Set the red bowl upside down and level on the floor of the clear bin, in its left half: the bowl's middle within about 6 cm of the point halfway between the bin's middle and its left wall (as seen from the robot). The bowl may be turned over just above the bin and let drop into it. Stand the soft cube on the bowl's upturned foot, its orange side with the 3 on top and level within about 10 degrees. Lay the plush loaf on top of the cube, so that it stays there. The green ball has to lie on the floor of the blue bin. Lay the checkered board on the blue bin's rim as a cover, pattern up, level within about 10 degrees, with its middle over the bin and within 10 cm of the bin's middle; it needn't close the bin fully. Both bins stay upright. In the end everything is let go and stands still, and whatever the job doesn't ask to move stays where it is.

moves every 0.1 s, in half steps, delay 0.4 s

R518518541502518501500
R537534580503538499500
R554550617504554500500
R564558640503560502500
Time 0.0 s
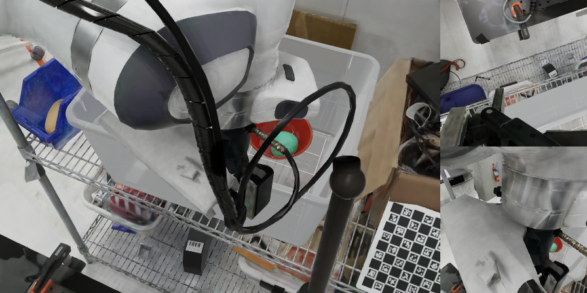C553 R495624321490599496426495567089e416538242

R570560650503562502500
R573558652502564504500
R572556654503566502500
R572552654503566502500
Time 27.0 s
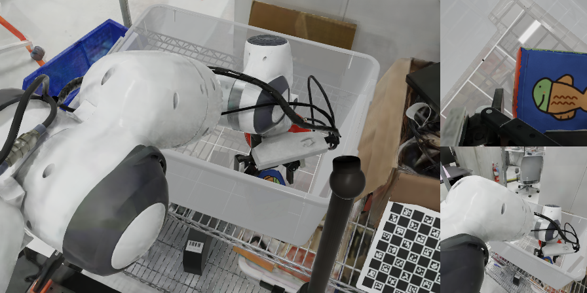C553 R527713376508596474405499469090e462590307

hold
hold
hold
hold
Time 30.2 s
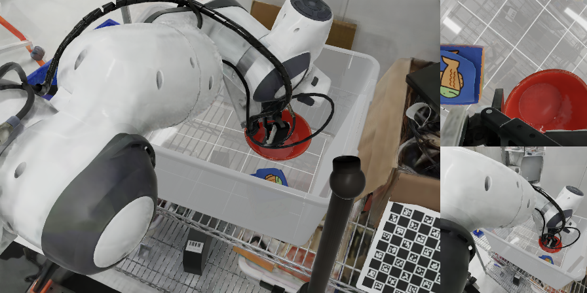C553 R520691401484598512470484594090e460584305

R480500491509588493500
R482500492509588493488
R483502493507588492488
R485502494508588491478
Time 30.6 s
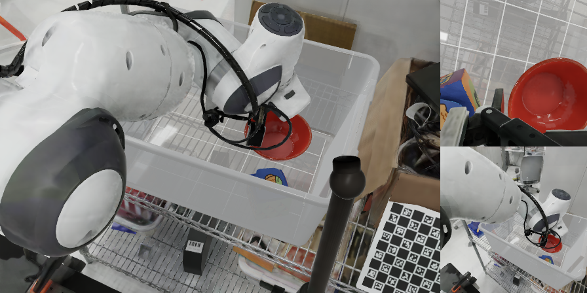C553 R518692405497597523516478596090e453578306

R489504498508588491488
R495510501506586490477
R500516504505584487486
R507518504504574486482
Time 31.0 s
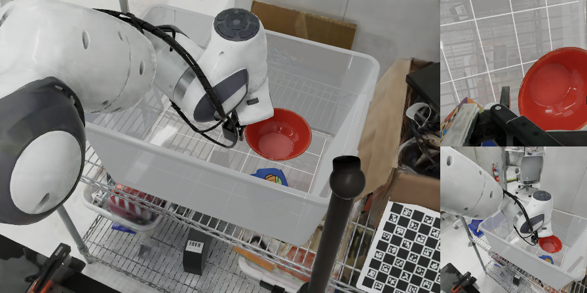C553 R515694407512596524554473580078e443576310

R512516507503564488489
R517512507502548489491
R521508503501536494500
R523502497499522497500
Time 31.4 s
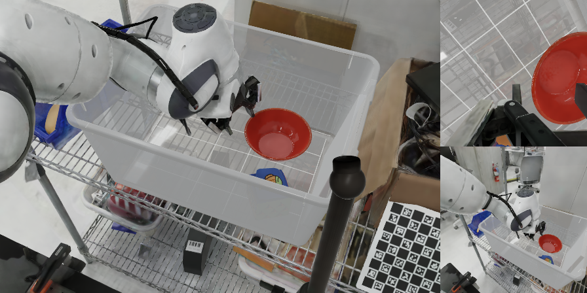C553 R511695409525595517581469550057e431579316

R522498494498514499500
R518494492499510502500
R517492491499506502500
R512494491
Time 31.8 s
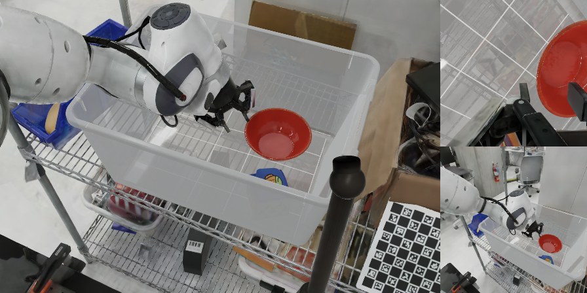C553 R510697411534593512588464530045e424584320

R509496493
R505500496
hold
hold
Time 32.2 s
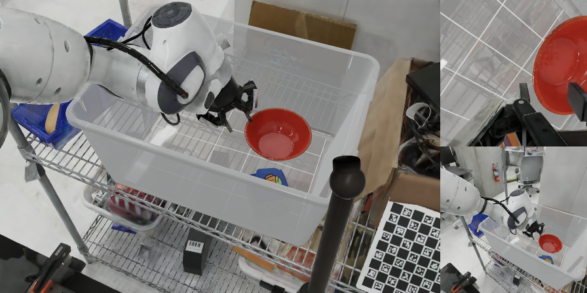C553 R512697411535593511589464528045e424585321

hold
hold
hold
hold
